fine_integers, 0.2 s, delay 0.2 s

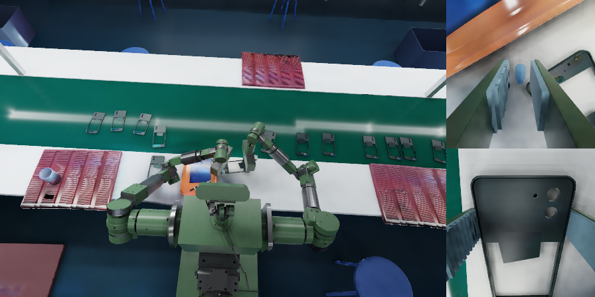R 419 -128 14, 0 0 -100, -99 -17 0, 74. L 368 12 34, 0 0 -100, 89 -45 0, 18. Camera -193 2 1247, 50 1 -87, 5 -100 2
41851,-12823,1354,24008,-20218,64,7391,36754,1243,3392,26752,16467,-67,1838

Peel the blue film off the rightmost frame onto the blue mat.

41838,-12845,1376,24002,-20212,65,5806,36787,1332,2744,26835,16365,-54,1866
